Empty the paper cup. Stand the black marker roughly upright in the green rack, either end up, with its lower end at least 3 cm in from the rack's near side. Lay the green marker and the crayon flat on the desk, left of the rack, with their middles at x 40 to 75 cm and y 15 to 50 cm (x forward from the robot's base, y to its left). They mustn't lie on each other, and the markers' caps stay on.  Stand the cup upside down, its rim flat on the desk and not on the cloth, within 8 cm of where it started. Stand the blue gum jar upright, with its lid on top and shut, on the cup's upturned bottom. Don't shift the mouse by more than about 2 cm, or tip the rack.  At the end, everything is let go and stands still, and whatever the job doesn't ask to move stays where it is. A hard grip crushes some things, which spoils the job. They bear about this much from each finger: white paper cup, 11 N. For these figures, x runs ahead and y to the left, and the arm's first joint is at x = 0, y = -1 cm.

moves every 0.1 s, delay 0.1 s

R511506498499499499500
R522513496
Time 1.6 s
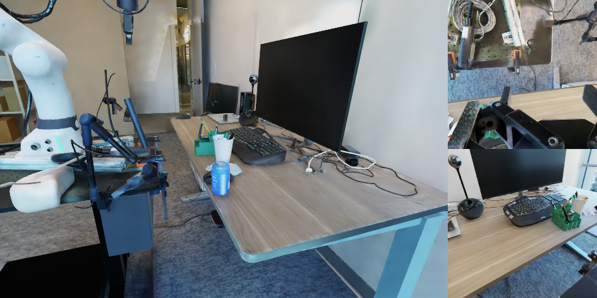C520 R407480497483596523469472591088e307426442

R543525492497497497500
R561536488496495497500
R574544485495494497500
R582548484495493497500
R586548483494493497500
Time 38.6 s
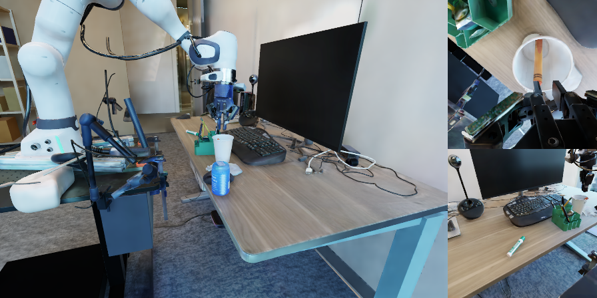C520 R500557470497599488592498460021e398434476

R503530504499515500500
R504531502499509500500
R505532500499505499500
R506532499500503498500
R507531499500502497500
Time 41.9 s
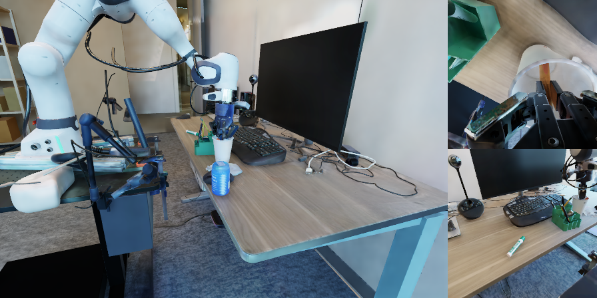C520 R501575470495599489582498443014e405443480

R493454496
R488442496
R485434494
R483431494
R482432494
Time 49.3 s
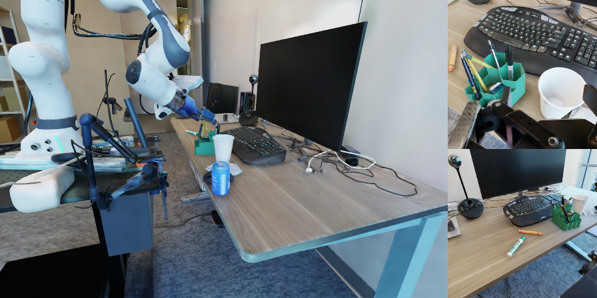C520 R487552470557554562574499433088e385423458

R510545473
R510537483
R509524491
R507513495
R506505497
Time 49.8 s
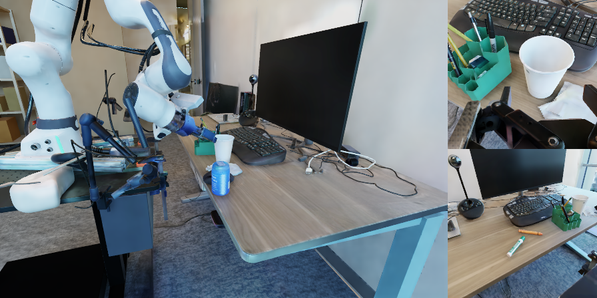C520 R489565461557554562574500432088e397431457

R505502497
R503501498
R502502498
R502502498
R501503499
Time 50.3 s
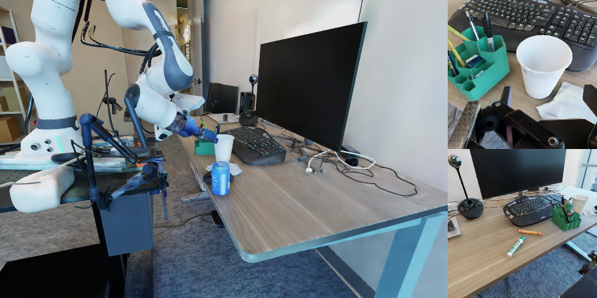C520 R490565460557553562574500433088e398432457

R501502500
R500502501
hold
hold
hold
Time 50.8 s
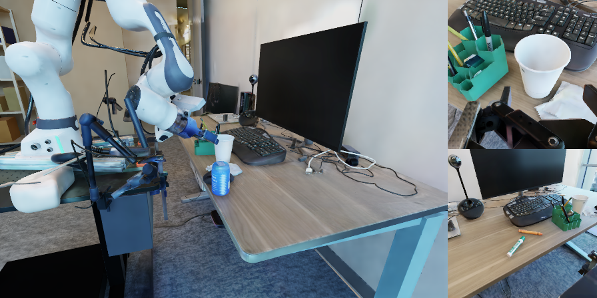C520 R490566460557553563574500433088e399433457

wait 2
R507504506
R514509513500500500500
R521516520
R526522524
R526525523
R524525520
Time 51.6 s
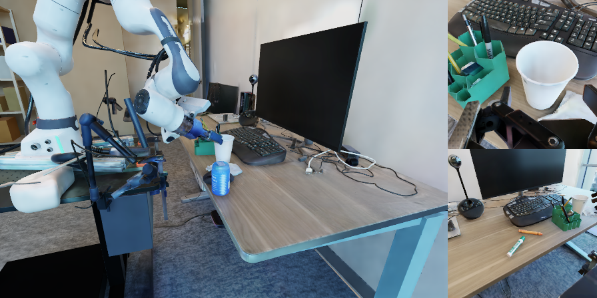C520 R494567465557552564575500434088e401435458

R521523515498502501500
R518519512497503500500
R516516509497503500500
R514515508497503501500
R510511505497502501500
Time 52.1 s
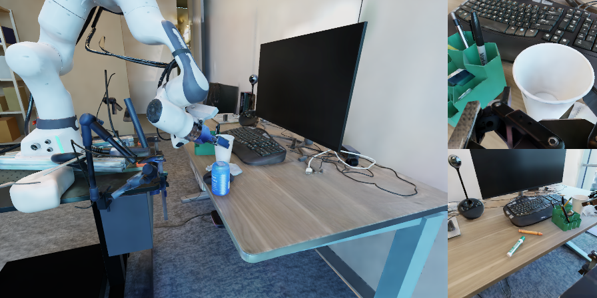C520 R501574472557551565575501434088e408441460

R507508502497502501500
R505506500497502501500
R504505499497503501500
R503504499497503501500
R502503500498502501500
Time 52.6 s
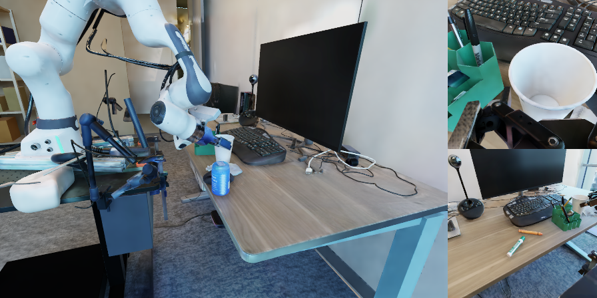C520 R503576473557551564575500433088e409443461

R500502501
hold
hold
R500500498
hold
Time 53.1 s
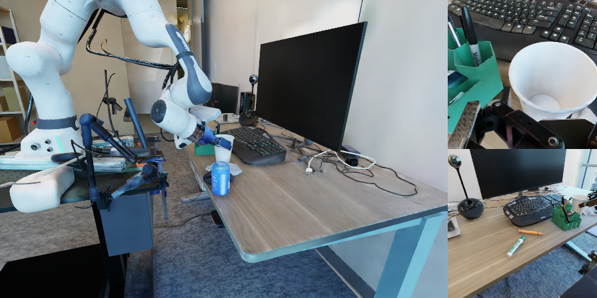C520 R503577474557553563574500432088e409443462

hold
hold
hold
hold
hold
R500500501500500500489
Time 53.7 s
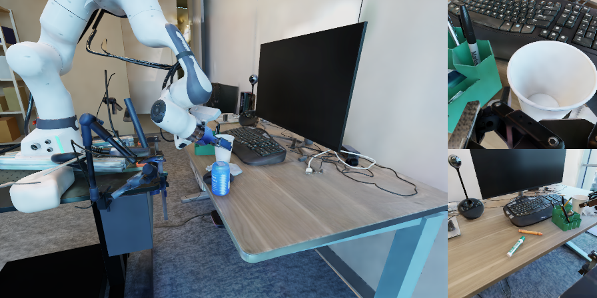C520 R503577473558553562574500432088e409443462

R500500501500500500489
R500500500500500500491
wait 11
R500490500
R499481500499500501500
R499475500497500504500
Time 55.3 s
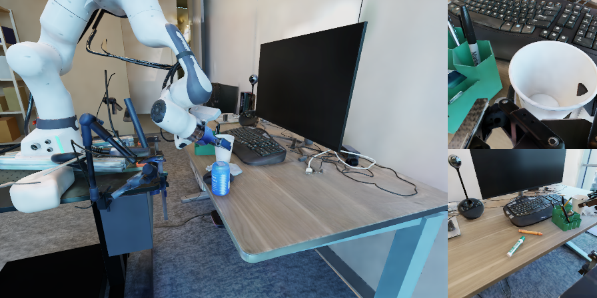C520 R503577473558553562574499432077e409443463

R498470500494500506500
R494469501487499512500
R491470502482499516500
R489474502480499519500
R488478502479499519500
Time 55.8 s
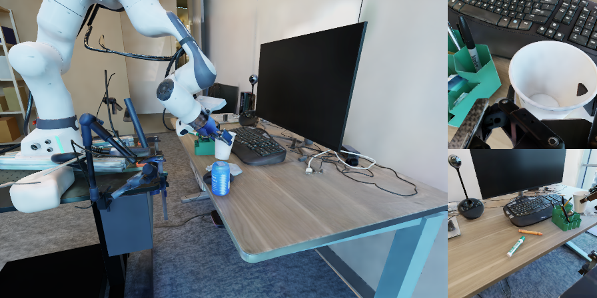C520 R503571472550567554574500432077e403437466

R488484500480500518500
R487490497480500517500
R487495495481500516500
R487498494481500516500
R487500494481500516500
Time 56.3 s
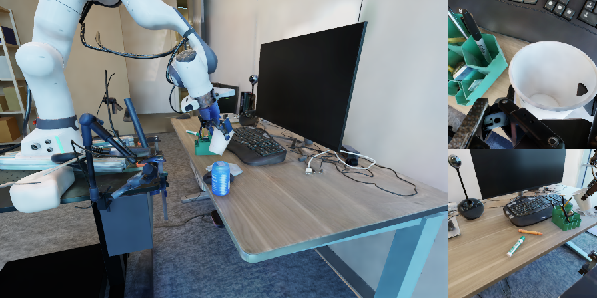C520 R500567472531589535574500433077e397433473

R487503493481500516500
R487508493478500518500
R487513494477500521500
R490517495477500522500
R493519494477500521500
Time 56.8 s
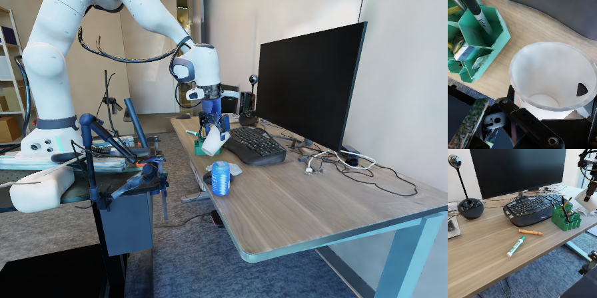C520 R494569470510599510574500432077e396435482

R497518493481499517500
R500516492484499513500
R501510492490499509500
R501504493494499506500
R500499495497499504500
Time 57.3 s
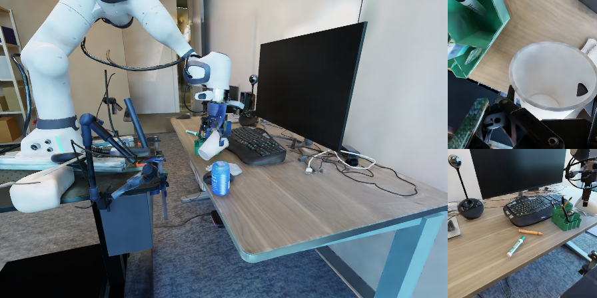C520 R493575470494599491574499432077e400443493

R499496496499499503500
R498496498499499503500
R497496499499499503500
R498497500
R498498500
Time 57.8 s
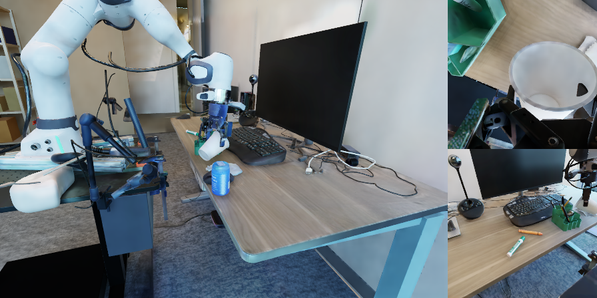C520 R493575468492599489574499433077e401445493

hold
hold
hold
hold
hold
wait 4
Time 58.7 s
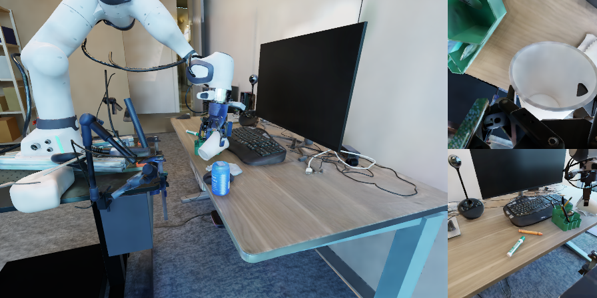C520 R493575468491599488574499433077e401445493

hold
R500505501497500503500
R499511501493500507500
R500517501489500510500
R503523500486500512500
R506527499486499511500
R508528498487499509500
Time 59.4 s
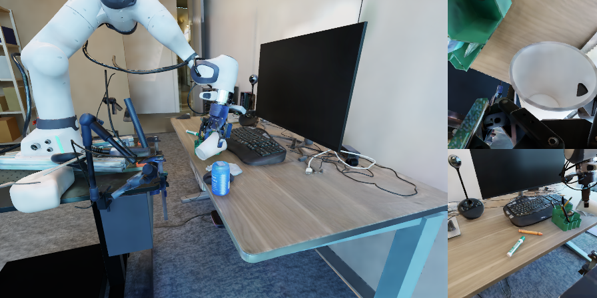C520 R490576469482597482574501432077e402448495

R508526497489499507500
R508523497491499506500
R507516498494499504500
R507511499496500502500
R506507499
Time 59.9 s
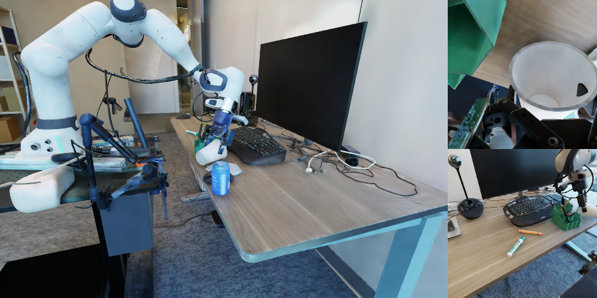C520 R491583468473592470574500433077e407459500

R505505500
R504505500
R503505501
R502506501
R502505501
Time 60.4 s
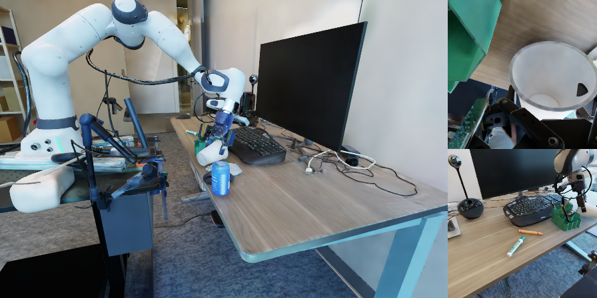C520 R492583468472591469574500433077e408460500

R501504501500499500511
R501501500500500500511
R500500500501500500509
hold
hold
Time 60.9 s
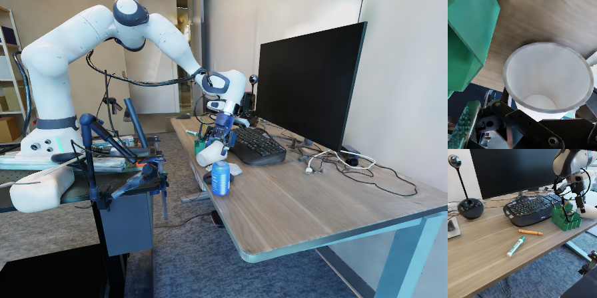C520 R492584468472591468574499433088e409462500

hold
R499499502
R499499502
R499499502
R499499502
R499499501
R499499501
R499499501
R499499501
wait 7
R499490500
R499480500
R499476500502500498500
R499475498503500496500
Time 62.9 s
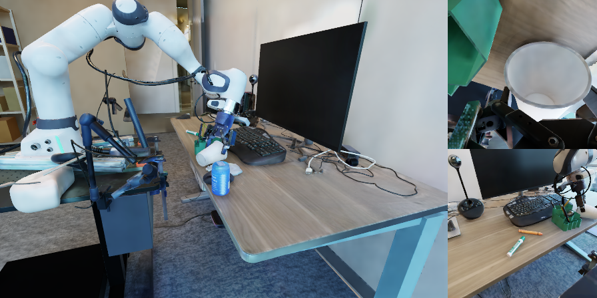C520 R492583468472591470574500433088e409461500

R497479495507500491500
R496484495510500487500
R492489492518501478500
R487490490524502472500
R480490488527502470500
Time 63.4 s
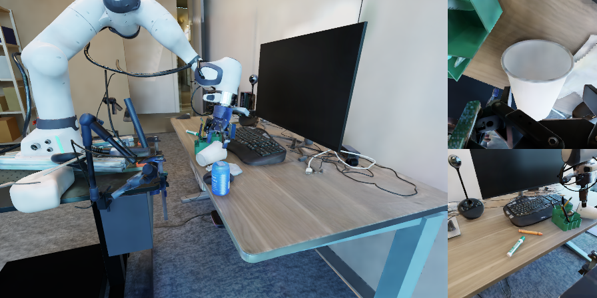C520 R494577468486598484573500432088e404449494

R474488487528503470500
R473486486526502472500
R476485484524502474500
R479485483521502476500
R483488482518502477500
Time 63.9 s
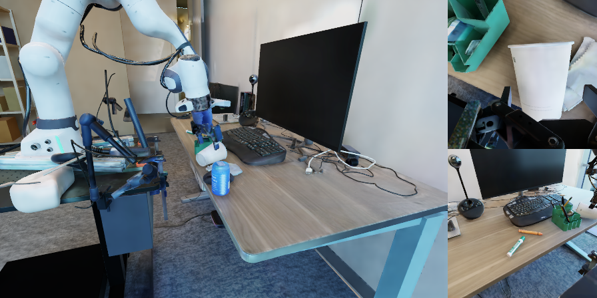C520 R488576465521596521571500429088e397433475

R484492481519502477500
R484497481520502476500
R486501484522502477500
R489504485522502477500
R492507487517502483500
